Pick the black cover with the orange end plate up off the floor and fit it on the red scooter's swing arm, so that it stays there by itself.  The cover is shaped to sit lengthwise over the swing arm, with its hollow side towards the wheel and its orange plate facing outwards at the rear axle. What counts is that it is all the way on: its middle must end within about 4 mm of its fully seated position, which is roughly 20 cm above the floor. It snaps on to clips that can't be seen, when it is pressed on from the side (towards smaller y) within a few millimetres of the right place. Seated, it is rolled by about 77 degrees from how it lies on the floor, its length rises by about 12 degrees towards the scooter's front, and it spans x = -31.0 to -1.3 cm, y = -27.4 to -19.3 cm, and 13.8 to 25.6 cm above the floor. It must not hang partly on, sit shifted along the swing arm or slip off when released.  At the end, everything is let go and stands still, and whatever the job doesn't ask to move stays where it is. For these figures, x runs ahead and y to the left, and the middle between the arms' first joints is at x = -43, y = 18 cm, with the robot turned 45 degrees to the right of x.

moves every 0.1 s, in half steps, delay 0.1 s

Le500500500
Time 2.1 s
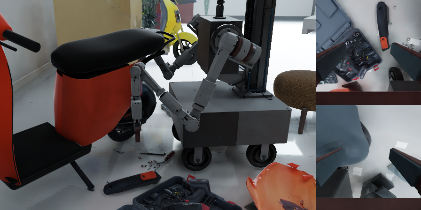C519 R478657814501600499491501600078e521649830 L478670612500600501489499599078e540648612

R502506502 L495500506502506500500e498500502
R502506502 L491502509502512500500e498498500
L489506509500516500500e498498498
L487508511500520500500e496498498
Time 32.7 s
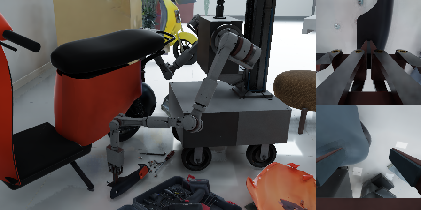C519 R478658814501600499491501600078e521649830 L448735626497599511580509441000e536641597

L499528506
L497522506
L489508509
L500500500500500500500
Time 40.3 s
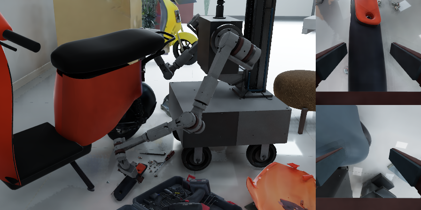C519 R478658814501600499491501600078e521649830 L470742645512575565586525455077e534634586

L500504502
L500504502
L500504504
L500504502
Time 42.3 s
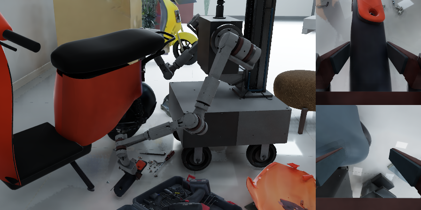C519 R478658814501600499491501600078e521649830 L468739647509576565586527456061e537634583

L516482504499496510490
L516484506499496512490
L517482510498494516490
L523482508498494518490
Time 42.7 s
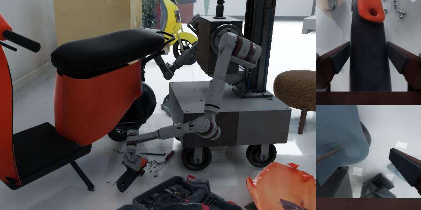C519 R478658814501600499491501600078e521649830 L471734649497576565584537460061e549634572

L519486508499496514490
L519486508497496514490
L517484510496494518490
L523484510498496520490
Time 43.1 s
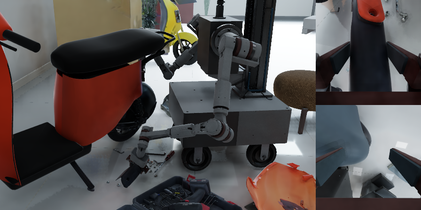C519 R478658814501600499491501600078e521649830 L473730651485576563580547463061e559633565

L519490508499498512490
L519490508497496512490
L517486512496494518490
L525486512496496520490
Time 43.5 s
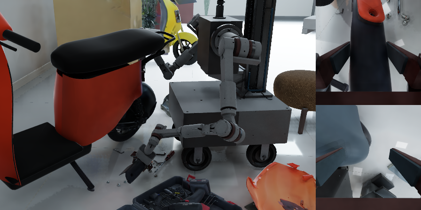C519 R478658814501600499491501600078e521649830 L476727653473575560576555465061e568633561

L517492508499498512490
L517492510497498512490
L517486510494496518490
L523482514496496518490
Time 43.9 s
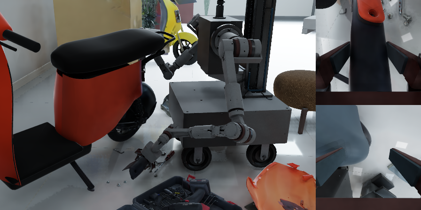C519 R478658814501600499491501600078e521649830 L479725654464574557570562465061e576634560

L519492510497498510490
L515490509497496512490
L515486509496496518490
L515492509499498510490
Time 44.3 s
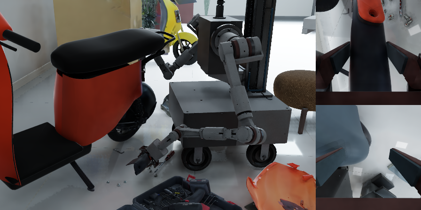C519 R478658814501600499491501600078e521649830 L482722655455571554564568463061e589639563

L508500505
hold
hold
hold
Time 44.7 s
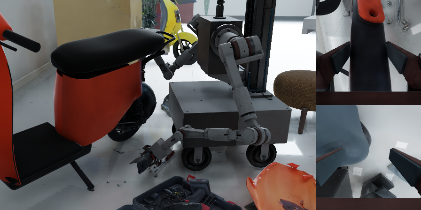C519 R478658814501600499491501600078e521649830 L485722657452570553561570464061e594642566

L492500503e498502504
L473498509501498508490e491508509
L450494521504498518490e482514516
L436492536506502525490e472518523
L427484553507504531490e461522530
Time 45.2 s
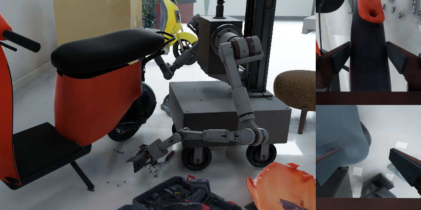C519 R478658814501600499491501600078e521649830 L477721660445564554555576465061e592644568

L427476573509510535490e452524536
L439468595510518537490e446524541
L455460612514524538490e439524544
L480456629515530536490e437520546
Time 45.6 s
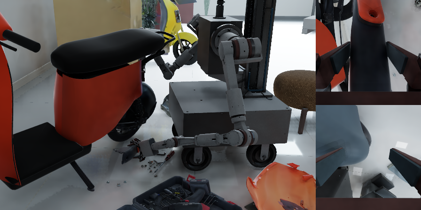C519 R478658814501600499491501600078e521649830 L463715676436543564529590468061e582649575

L509462635513536533490e439518548
L533464636513542529490e439514548
L550472623512542523490e439508544
L560480606508540519490e446504539
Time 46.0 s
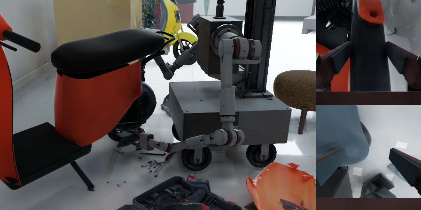C519 R478658814501600499491501600078e521649830 L467707704450521584499597475061e569652585

L560488584507536515490e455502534
L549494559503528510490e465500525
L531498533502518504490e479500514
L511500511502506502490e491500507
